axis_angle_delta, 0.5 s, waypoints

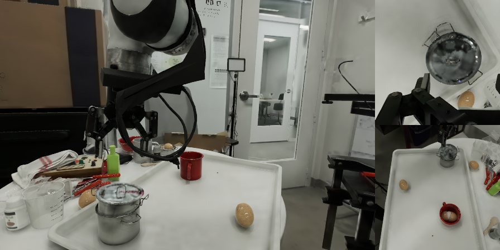R 647 153 181, 6 10 -99, 60 79 12, 84. Camera 350 485 331, 39 -90 -18, -92 -40 1

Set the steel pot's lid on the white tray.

position: 0.3 0.3 -6.3; rotation: 0.36 0.68 -0.64 0.7; gripper: 4.2
